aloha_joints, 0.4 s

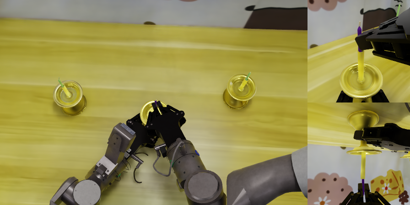R joints 92 19 -129 -117 -79 23 65, 434 38 146, 82 36 -45, -40 92 0, 3. L joints 8 28 34 -99 -17 1 -1, 437 42 41, 78 -58 -23, -60 -80 1, 30. Camera 156 33 971, 33 1 -94, 4 -100 0
[0.135, 0.481, 0.596, -1.734, -0.297, 0.022, -0.017, 0.43, 1.601, 0.333, -2.260, -2.042, -1.372, 0.396, 1.128, 0.05]

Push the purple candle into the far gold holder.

[0.137, 0.481, 0.596, -1.732, -0.298, 0.026, -0.018, 0.75, 1.603, 0.333, -2.260, -2.043, -1.369, 0.395, 1.127, 0.35]
